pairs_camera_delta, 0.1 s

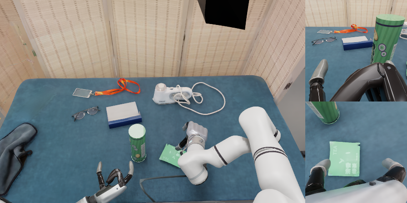R 122 157 962, -41 49 77, 37 -68 63, 92, tips 13 73 141, 7 152 156, -7 76 90, -25 81 80, -43 81 72. L -136 228 839, -3 -63 77, 100 -2 3, 94, tips 17 68 143, 28 151 151, 30 76 89, 42 82 72, 60 82 66. Camera 937, 2 -65 -76

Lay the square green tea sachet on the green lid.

R: position x=+30 y=-34 z=-10 rotation rx=-0.1 ry=+0.0 rz=+0.3 grip=+6 thumb thumb_x=+0 thumb_y=+1 thumb_z=+0 index index_x=+0 index_y=-1 index_z=+0 ring ring_x=+0 ring_y=+0 ring_z=+0 | L: position x=+0 y=+0 z=+0 grip=+3 thumb thumb_x=+0 thumb_y=+0 thumb_z=+0 index index_x=+0 index_y=+0 index_z=+0
